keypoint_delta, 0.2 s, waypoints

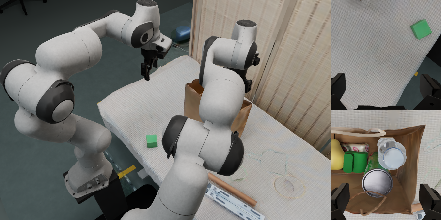R 299 831 807, 6 100 -2, 65 -5 -76, 78. L -66 791 881, 0 100 0, -38 0 -93, 85. Camera 1170, 0 77 64, 100 0 0

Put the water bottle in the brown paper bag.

R473488489485497505494502495 L500500500498500496502500504
